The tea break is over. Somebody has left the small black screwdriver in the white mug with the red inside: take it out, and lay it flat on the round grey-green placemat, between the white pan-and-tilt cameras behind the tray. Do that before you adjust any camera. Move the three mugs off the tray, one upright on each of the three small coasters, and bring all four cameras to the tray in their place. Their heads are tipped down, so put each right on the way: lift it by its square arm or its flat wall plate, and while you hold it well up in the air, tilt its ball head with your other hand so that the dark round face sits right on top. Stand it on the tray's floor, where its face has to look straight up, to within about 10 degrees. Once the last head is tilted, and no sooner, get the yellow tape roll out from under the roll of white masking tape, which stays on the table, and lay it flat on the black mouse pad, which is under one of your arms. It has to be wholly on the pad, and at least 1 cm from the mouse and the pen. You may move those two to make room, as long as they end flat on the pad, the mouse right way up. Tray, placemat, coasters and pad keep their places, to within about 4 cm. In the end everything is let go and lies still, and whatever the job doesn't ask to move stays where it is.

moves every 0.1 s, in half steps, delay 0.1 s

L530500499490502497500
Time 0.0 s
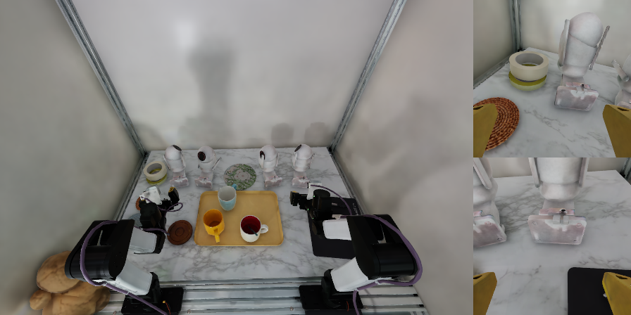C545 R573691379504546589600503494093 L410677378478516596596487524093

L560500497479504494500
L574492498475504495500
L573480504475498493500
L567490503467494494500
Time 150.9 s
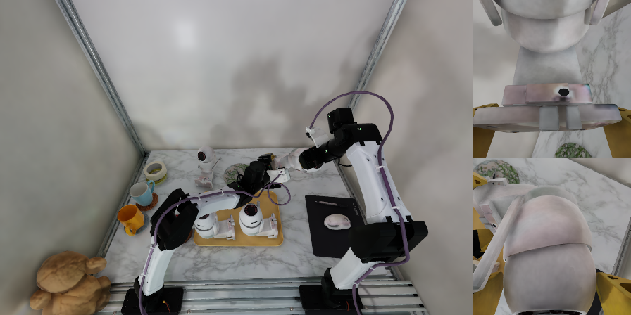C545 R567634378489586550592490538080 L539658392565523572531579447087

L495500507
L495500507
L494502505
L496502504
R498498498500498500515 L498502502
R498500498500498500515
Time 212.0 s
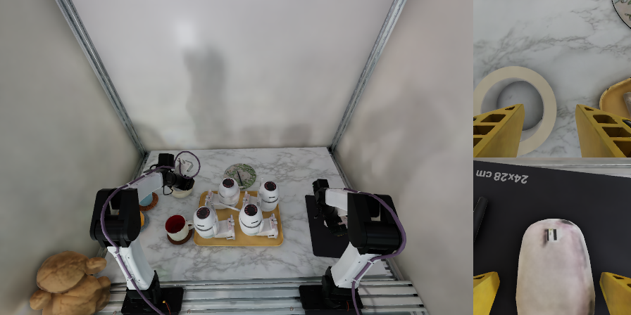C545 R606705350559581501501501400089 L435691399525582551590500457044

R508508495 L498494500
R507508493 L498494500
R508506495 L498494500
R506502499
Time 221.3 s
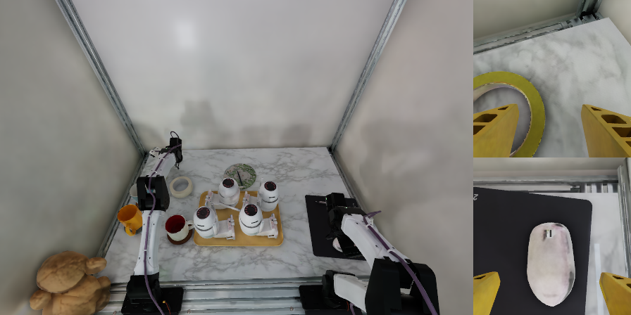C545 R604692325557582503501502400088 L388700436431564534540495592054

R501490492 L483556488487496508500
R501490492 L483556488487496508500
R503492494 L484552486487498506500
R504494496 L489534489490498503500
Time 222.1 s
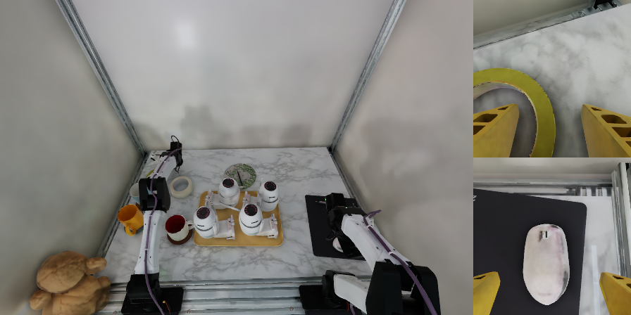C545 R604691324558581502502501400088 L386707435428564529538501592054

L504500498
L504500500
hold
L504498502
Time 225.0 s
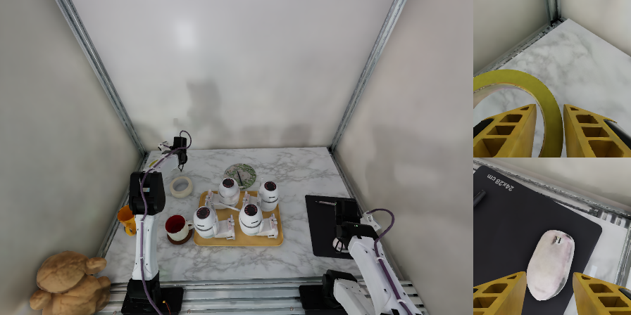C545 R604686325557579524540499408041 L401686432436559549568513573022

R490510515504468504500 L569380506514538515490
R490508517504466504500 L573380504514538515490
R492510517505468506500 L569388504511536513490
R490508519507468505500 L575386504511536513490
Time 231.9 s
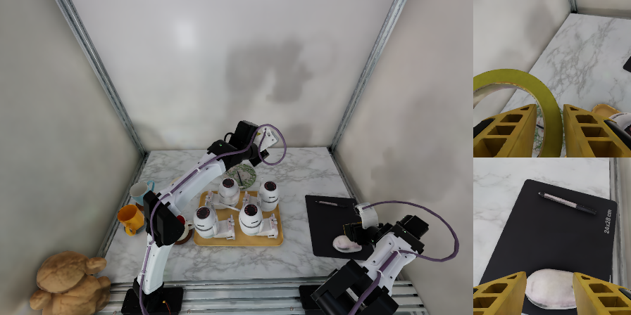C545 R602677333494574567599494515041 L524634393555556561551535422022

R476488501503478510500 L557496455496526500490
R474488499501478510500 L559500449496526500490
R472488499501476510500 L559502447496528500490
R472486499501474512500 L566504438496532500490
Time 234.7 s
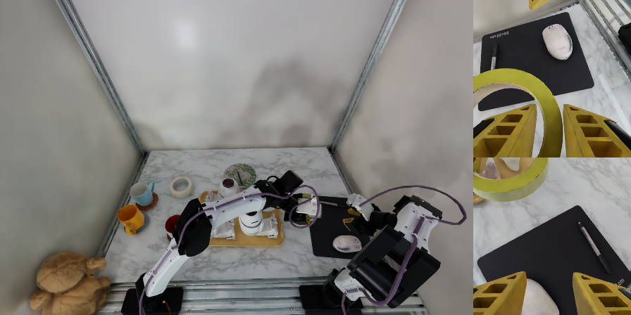C545 R596670339458574553564483575041 L564673338574565485467516407022

R453490495496480521500 L516538444495528491490
R453490493494484521500 L524538447493528495490
R453490493494486521500 L529530456493524495490
R453488495494486519500 L532522460493522495490
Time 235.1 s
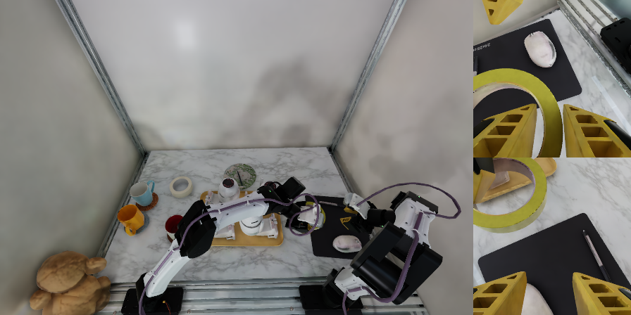C545 R594671340454573549557482580041 L565677331574563476458516411021

R455490495494488519500 L528508463493520495490
R459490494494490521500 L522496465493518495490
R461490492492492521500 L517492470493516495490
R463490492492494521500 L511498473494514497490
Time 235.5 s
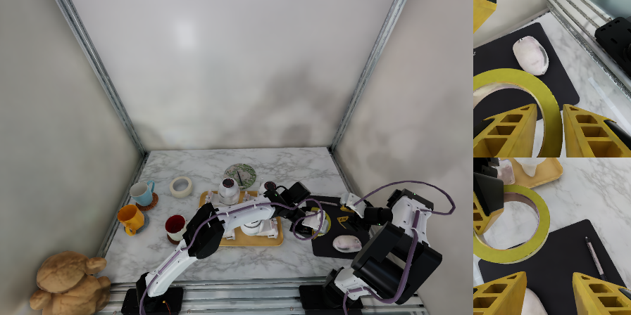C545 R591671341451573547552481583041 L570682327572562469451515414021

R463490492492494521500 L511504471494514499490
R463490492492494519500 L511508471492512501490
R463490494494494519500 L511506471492512501490
R465490492494496519500 L505502473492510501490
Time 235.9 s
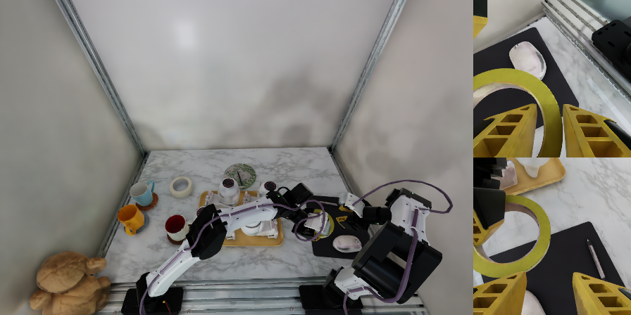C545 R590671341450573546550481585041 L572683325572561467448515416021

R469490491492498519500 L502498480494510501490
R471490491492498519500 L500496484494508501490
R471490491492498519500 L500496486494506501490
R473490491494498519500 L498498484494506501490
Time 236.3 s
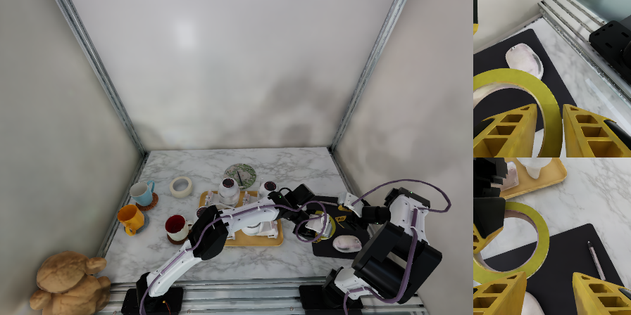C545 R589671341449573545549481585041 L573683324571561465446515417021

R475490489492498519500 L498500484494506501490
R479492488494500515500 L499500488494506501490
R483494490495500511500 L501498490
R489496493497500506500 L501500494
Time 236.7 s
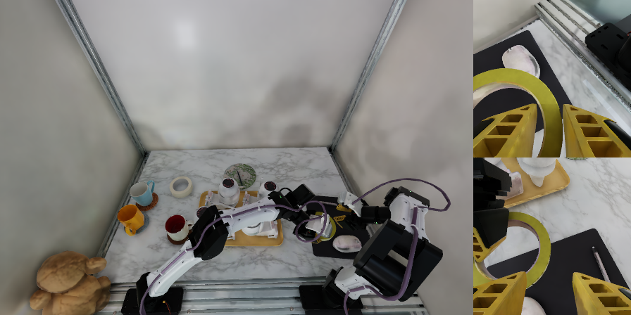C545 R587670341445571544550486586041 L573683323570561463445513418021

R493498495
R498500496
hold
hold
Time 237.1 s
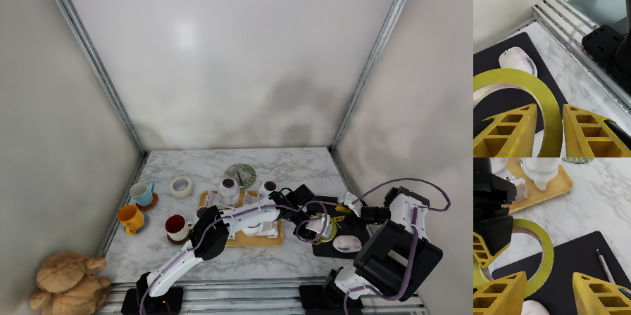C545 R586670340443570543550488586041 L573683322570560461444512418021

hold
R487520509500500504500
R478536519501502506500
R470550523501502510500
R479550525503506508500
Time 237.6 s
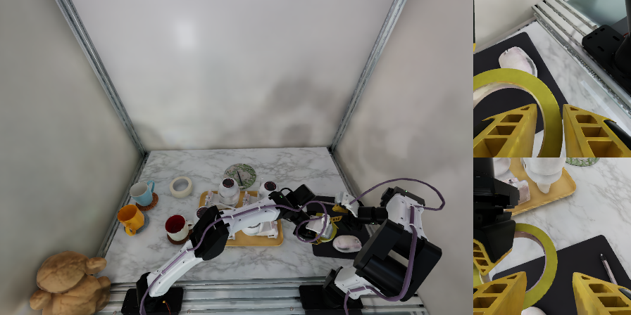C545 R583672341440569541548490587041 L573683322570560461444512418021

R494534523504508504500
R499528524504508502500
R497526525504506500500
R492528521
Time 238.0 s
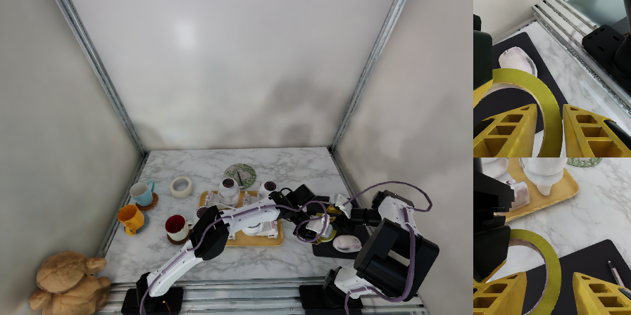C545 R580676343439567542550491586041 L573683322570560461444512418021

R494528519
R496524519502506498500
R496524519502506498500
R496522519502506498500
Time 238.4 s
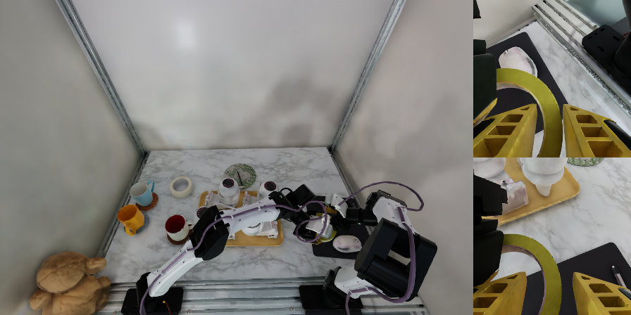C545 R578679345438567542549492587041 L573683322570560461444512418021

R500520516504506498500
R504514514504506498500
R505512509504504498500
R505508508
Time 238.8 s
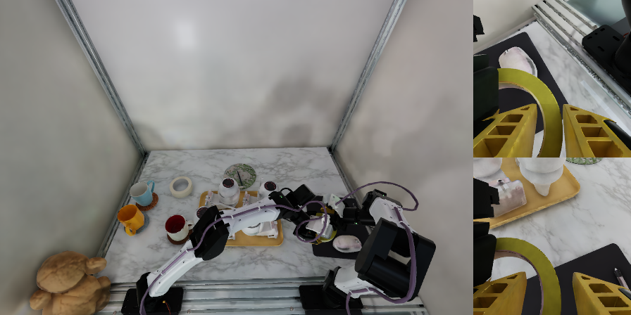C545 R577680346439567542550492586041 L573683322570560461444512418021

R503508508
R503508508
R503508508
R503508506
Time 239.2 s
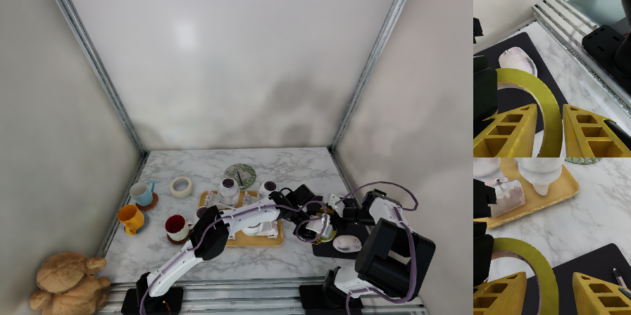C545 R577681346439567543550491586041 L573683322570560461444512418021

R502504504
R502502504
L500494502
L500494500
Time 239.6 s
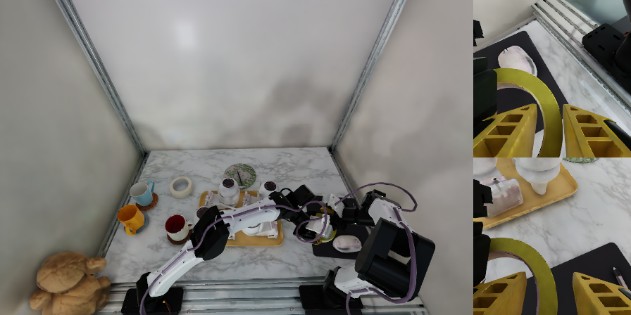C545 R577682347439567543551491585041 L573683322569561461444512418021

L500494500
L500494500
R502500500502500498460 L500494500
R502500500502500498460 L500494500
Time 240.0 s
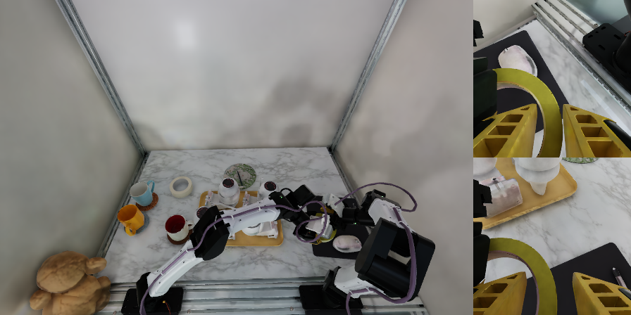C545 R577682346439566543552492585032 L573684323570561462444512418021

R506500503504500496478 L500492496
R506498503504500496479 L499492494
R506498503504500496479 L499492494
R506500503 L499492494
R506500503 L500494496
R504500504 L499494494
R504500504 L499494494
R504500502 L500494496
R504500502 L499494494
L499494494
L499494494
L499494494
L499494494
L499494494
L499496494
L499496494
L499496494498500498515
L500496496498500498515
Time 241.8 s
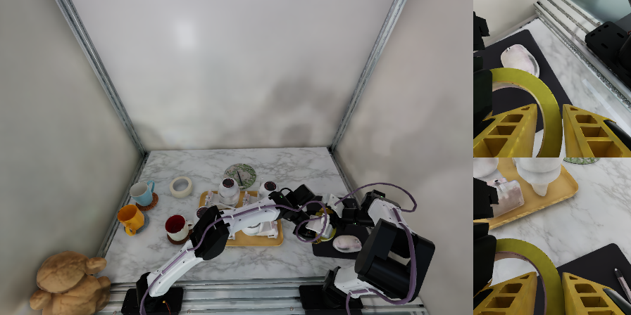C545 R576681346439566543552492585022 L573684323570561463445513418021

L500496496498500498513
R496498496496502504490
R491496493493504509490 L496504504504496504500
R489496493493504511490 L497504506504496504500
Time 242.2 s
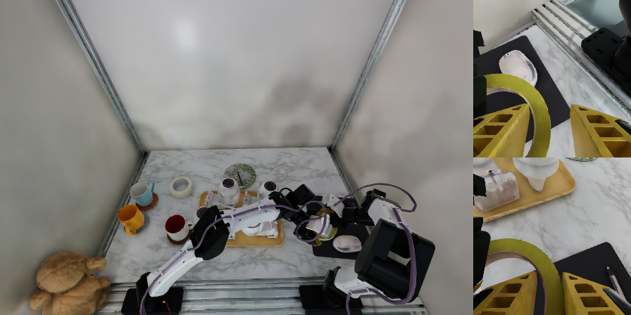C545 R578682347442568545549486586022 L573682322570558460443512419035

R489496495493504511490 L481484512504496504500
R489496495495504509490 L468464518504496504500
R491496495495502509490 L455444527504496504500
R491496495497502508490 L448430538504496504500
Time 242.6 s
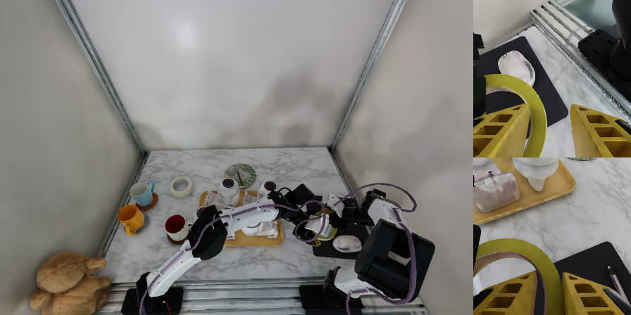C545 R578682347442568545550487586022 L572681321570559459443512419035

R493496495497502506490 L452446542504496504500
R507508507495508509490 L447454552503488508500
R522520520493512509490 L446452556499480512500
R538530532493518509490 L442444557498474514500
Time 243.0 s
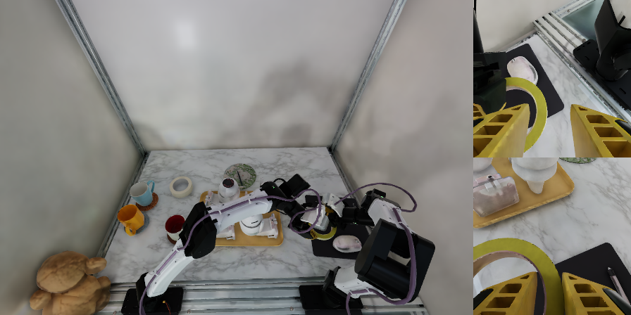C545 R578682348441567545552489585022 L566669323571558459444511418035

R536528530494514505490 L453458547499478512500
R542524538500516502490 L453460551498474514500
R549522545502516502490 L450464556496472517500
R558530552500520502490 L443460565494466519500
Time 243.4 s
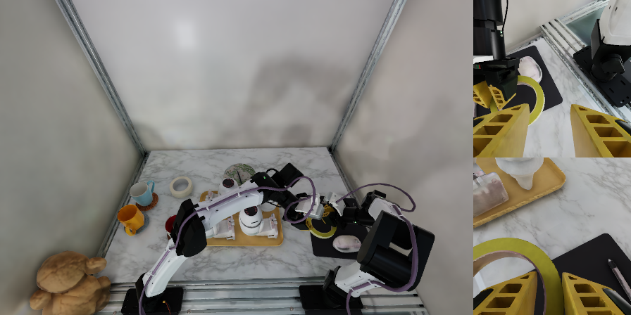C545 R581686351441566547559495581022 L560658326573557462449508414035

R549522545500514500490 L455466561500470516500
R549520547502514498490 L449454566504468514500
R554520550504514498490 L441452567503466512500
R562530553502518500490 L428450572502464514500
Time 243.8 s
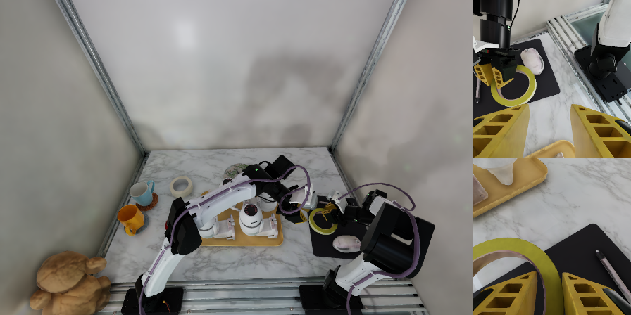C545 R586690356443565550565498576022 L554652331573560466457501410035

R551524543502514500490 L441466565504468514500
R547528541504514500490 L435488566502468516500
R547532543504512498490 L429504564502466518500
R551544547502514500490 L415510572502464520500
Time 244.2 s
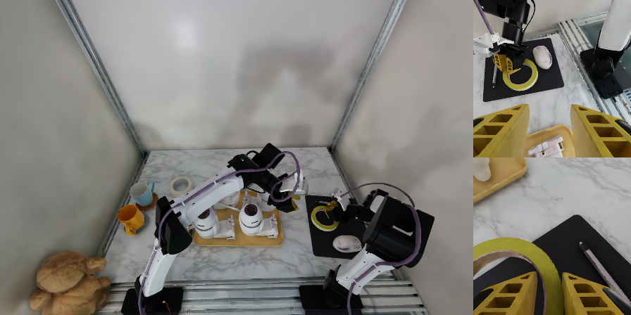C545 R592694360446565553570500572022 L545643336575560474467500406035

R545534539502512498490 L431508568504468518500
R535528528504508496490 L429504570508468515500
R527524521506504495490 L425514567506468515500
R522530518506502495490 L415520568504466518500
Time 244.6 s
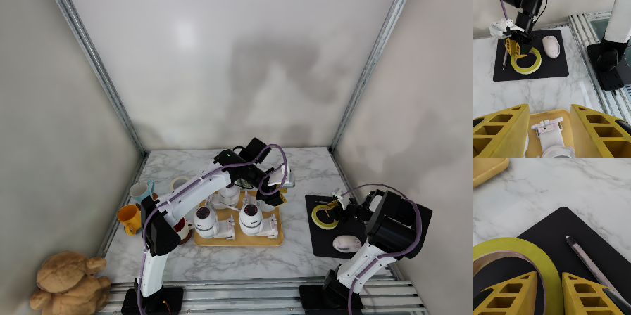C545 R595699364448565555573501568022 L536641342576563481478498402035

R517532512 L429514568508470515500
R515526510 L439510565508472513500
R513522507 L446514554508476513500
R510522503 L447520552506476515500
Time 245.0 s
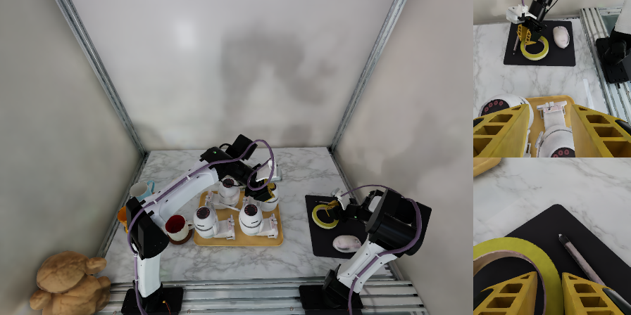C545 R597701365449565557573499568022 L526640347576565489488498401035

R508524501 L449518552506476513500
R508522501 L455516549506478513500
R506522499 L459518545506480513500
R506522499 L462516542506482513500
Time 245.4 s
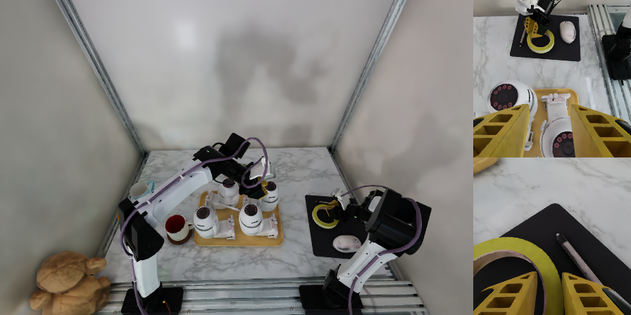C545 R597701366449564557573498568022 L522640350575566493493498400035

R506524499 L462518540504482514500
R504524498 L460518541504482514500
R504520498 L460520541504482514500
R504514500 L466520536504484514500
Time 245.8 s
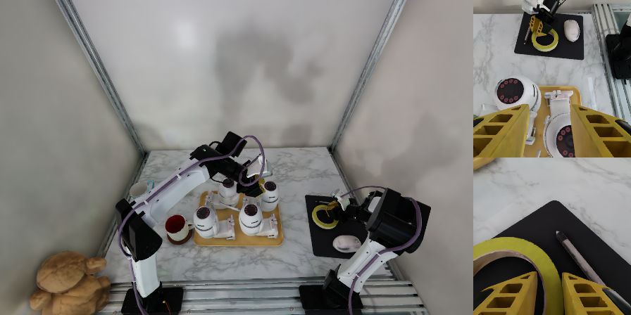C545 R597703365449564557574498568022 L519640352575566496496498400035

R504512500 L472520533503486512500
R504512500 L475520531503486512500
R504510500 L475520531503486512500
R502508500 L477518531505486511500
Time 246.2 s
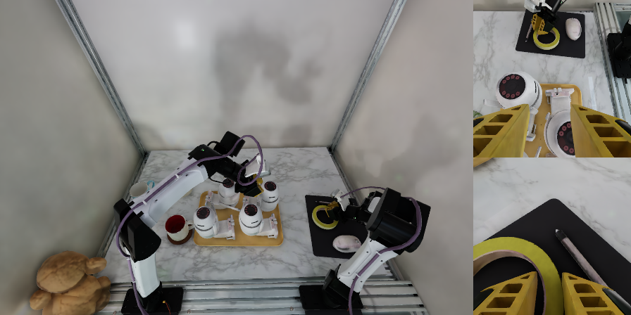C545 R598703366449564557574498568022 L518640352574567496497497400035

R500504500 L477516531505488511500
L481516526505488509500
L486512518503492508500
L493508509501496506500
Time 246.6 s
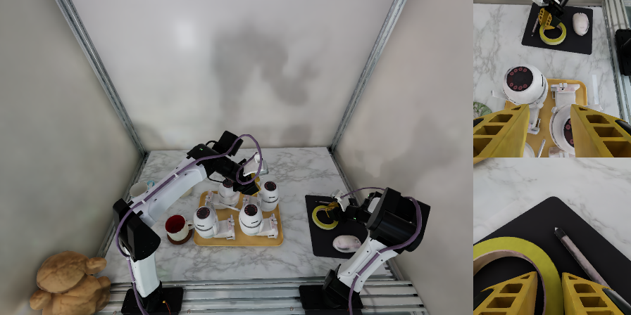C545 R598704366449564557574498567022 L516641355572569501502499400035

L498502504
hold
L504498504
L504496504
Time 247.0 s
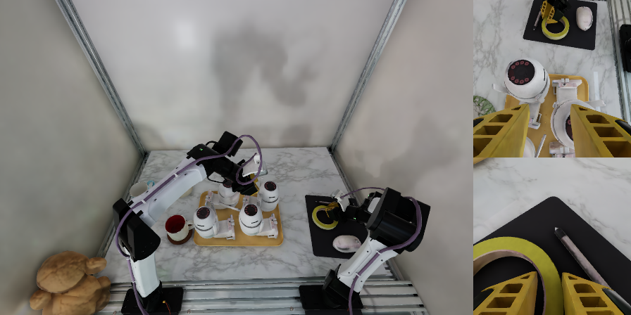C545 R598704366449564557574498567022 L514643355570571502503499400035

L504496504
L504496504
L504500504
L504504502
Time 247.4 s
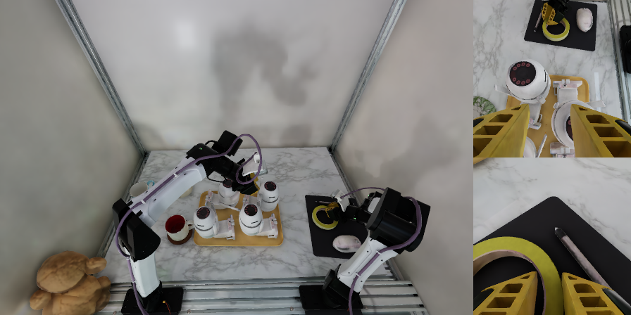C545 R598704366449564557574498567022 L515641356571571502503500400035

L504508502
L504510500
L502510500
R500500498500500500516 L502510500
R500500498500500500516 L502510500
R500500498500500500514 L502510500
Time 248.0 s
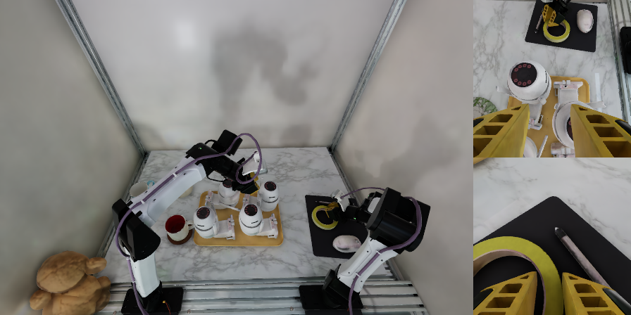C545 R598704366449564557574499567022 L515641356571570503503500400035

L502508500
L502504500
hold
R504474496
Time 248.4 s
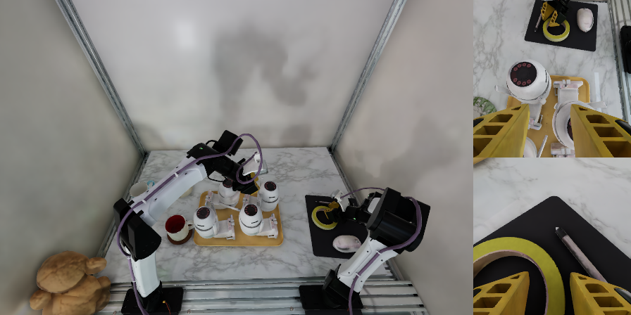C545 R598704365449564557574499567036 L515642356571571502503500400035

R507450493
R508408477
R511366469
R510352467504500496500
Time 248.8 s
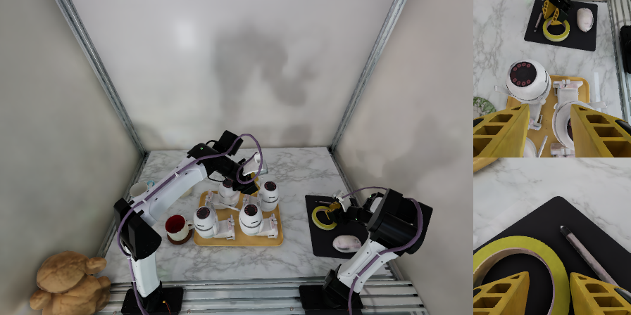C545 R598700363449565556574501567036 L515642356571571502503499400035

R502366466
R491416471
R485454477494498505500
R486474485
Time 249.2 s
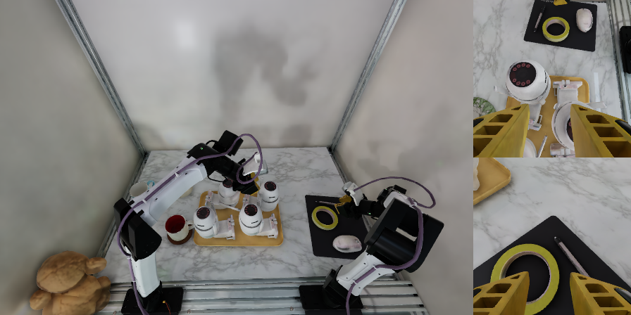C545 R601684360451565558575497567036 L515642356571571502503499400035

R493474493
R496474496
R498474496
R500476500
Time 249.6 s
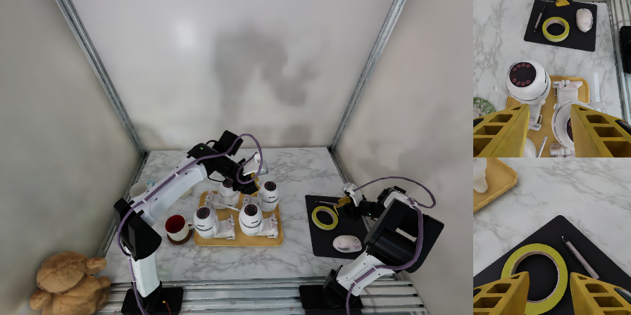C545 R599683358449565556574501567036 L515642356571571502503499400035

R502482502
R504490502
hold
hold
